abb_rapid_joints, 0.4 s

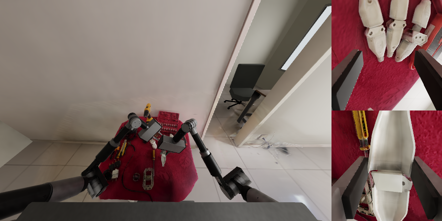R joints 129 -98 -118 -88 34 111 45, 444 14 87, -1 40 -92, -1 -92 -40, 31. L joints -114 -94 133 -104 -28 94 -88, 567 49 100, 14 -49 -86, 52 -70 48, 40. Torso joints 555. Base. Camera 139 1 718, 77 0 -63, 0 -100 0
T_ROB_R: MoveAbsJ [128.8,-98.2,-117.6,-88.4,34.4,111.0,45.4], vmax, fine, tool0;
T_ROB_R: g_MoveTo 31.2;
T_ROB_L: MoveAbsJ [-114.0,-94.0,133.4,-103.5,-27.9,94.4,-88.5], vmax, fine, tool0;
T_ROB_L: g_MoveTo 40.2;
Set_torso [554.7];
Set_base [0.0,0.0,0.0];

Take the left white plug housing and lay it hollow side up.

T_ROB_R: MoveAbsJ [135.7,-106.5,-131.4,-78.7,23.8,120.5,53.4], vmax, fine, tool0;
T_ROB_R: g_MoveTo 0.0;
T_ROB_L: MoveAbsJ [-126.3,-102.8,140.8,-82.3,-24.5,105.8,-101.9], vmax, fine, tool0;
T_ROB_L: g_MoveTo 39.2;
